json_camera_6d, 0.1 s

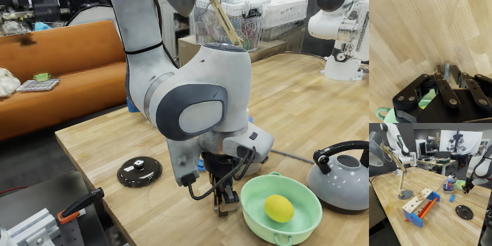R 80 183 550, 5 87 49, -17 -47 86, 28. Camera 451, -5 -87 -49
{"arm": {"position": [0.080, 0.183, 0.550], "rotation": [-0.983, 0.130, -0.127, -0.174, -0.475, 0.863], "gripper": 0.028}}

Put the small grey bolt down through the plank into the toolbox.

{"arm": {"position": [0.080, 0.183, 0.550], "rotation": [-0.984, 0.130, -0.125, -0.172, -0.474, 0.863], "gripper": 0.025}}
